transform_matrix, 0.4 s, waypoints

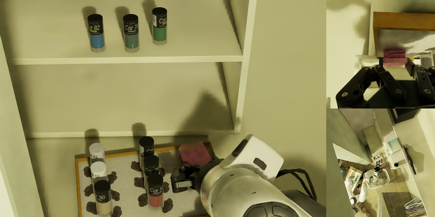R 598 -415 850, 73 -44 -52, 51 86 -1, 49. Camera 169 65 1504, 57 -52 -63, -68 -74 -1
matrix: -0.460 0.505 0.731 0.598 0.254 0.863 -0.437 -0.415 -0.851 -0.015 -0.525 0.850; gripper: 0.049

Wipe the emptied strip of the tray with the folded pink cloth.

matrix: -0.455 0.518 0.725 0.602 0.273 0.855 -0.440 -0.414 -0.848 -0.002 -0.530 0.843; gripper: 0.009
